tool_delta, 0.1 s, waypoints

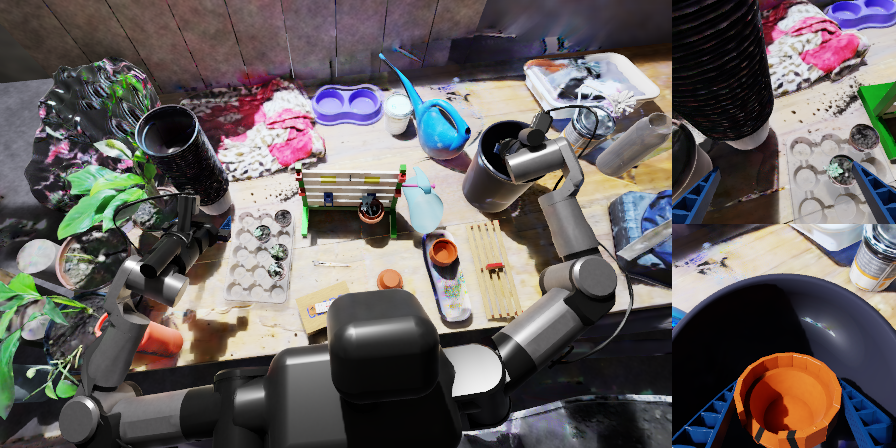R 495 909 601, 25 77 59, 92 0 -40, 77. L -349 900 405, 10 60 79, 99 2 -13, 101. Camera 1137, -2 92 39, 100 2 0

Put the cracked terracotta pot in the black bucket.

R498498501500499500459 L500501500500501500500
